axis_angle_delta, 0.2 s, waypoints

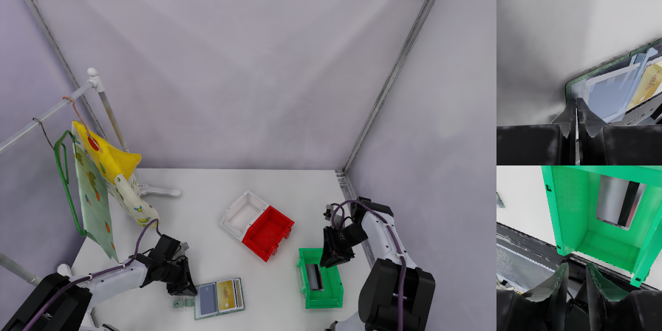R 226 -311 132, -1 46 -89, 1 -89 -46, 17. L 173 122 17, 8 -51 -85, 17 -84 52, 0. Camera -59 -36 893, 68 -3 -73, -1 -100 3

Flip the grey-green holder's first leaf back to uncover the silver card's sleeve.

right position: -0.8 4.4 1.8; rotation: 0.68 0.15 0.72 2.9; gripper: 1.7
left position: 0.2 -0.1 0.8; rotation: -0.28 -0.86 -0.44 1.0
